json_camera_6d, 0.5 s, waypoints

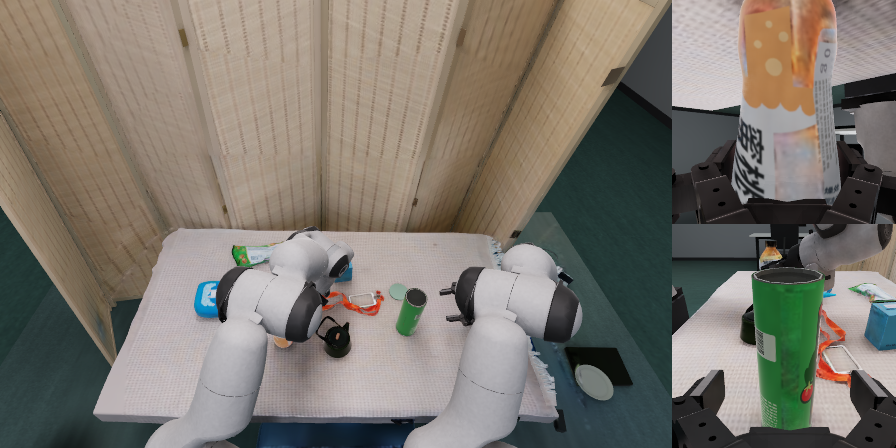R 354 265 1099, -97 18 16, -2 -73 68, 85. L -177 323 1087, -65 74 -19, 72 51 -47, 64. Camera 1134, 2 -68 -73
{"right": {"position": [0.354, 0.265, 1.099], "rotation": [-0.242, -0.659, -0.712, -0.019, -0.731, 0.682], "gripper": 0.085}, "left": {"position": [-0.177, 0.323, 1.087], "rotation": [0.247, 0.441, 0.863, 0.720, 0.512, -0.468], "gripper": 0.064}}

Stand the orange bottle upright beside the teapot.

{"right": {"position": [0.354, 0.265, 1.099], "rotation": [-0.242, -0.658, -0.713, -0.019, -0.731, 0.682], "gripper": 0.085}, "left": {"position": [-0.176, 0.322, 1.088], "rotation": [0.249, 0.445, 0.860, 0.720, 0.509, -0.472], "gripper": 0.085}}
